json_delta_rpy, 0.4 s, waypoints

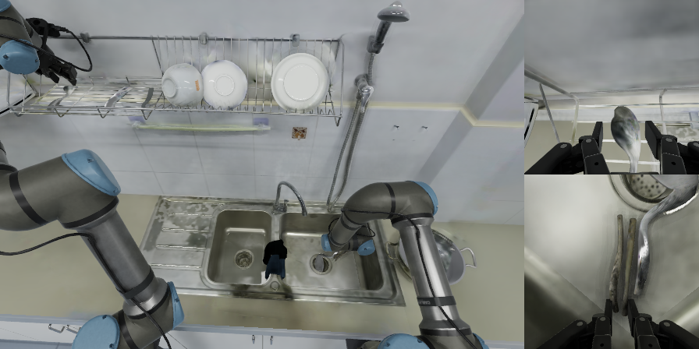R 582 -469 -169, 1 -8 -100, 72 69 -5, 21. L 707 683 699, 45 14 -88, 2 -99 -14, 53. Camera -104 -39 1162, 67 4 -75, 5 -100 0

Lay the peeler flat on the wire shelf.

{"right": {"position": {"x": 2.0, "y": 0.1, "z": 22.0}, "rotation": {"roll": 0.0, "pitch": -0.2, "yaw": 0.0}, "grip": 0.00}, "left": {"position": {"x": 0.1, "y": -2.0, "z": 28.0}, "rotation": {"roll": -0.1, "pitch": 0.2, "yaw": 0.1}, "grip": 0.60}}
